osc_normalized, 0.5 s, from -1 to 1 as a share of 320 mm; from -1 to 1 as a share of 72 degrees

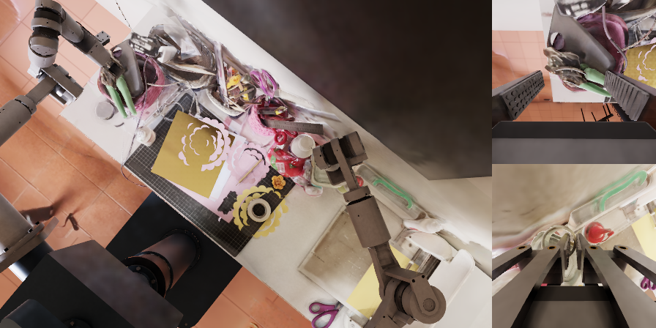R 564 -241 172, 23 -31 -92, -50 -85 16, 9. L 370 447 197, -1 0 -100, 2 -100 0, 81. Camera 341 -69 1247, 6 5 -100, 63 -77 0

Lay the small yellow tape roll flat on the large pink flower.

[-0.067, 0.001, 0.054, 0.000, 0.000, 0.000, 1.00, 0.000, 0.000, 0.000, 0.000, 0.000, 0.000, -1.00]
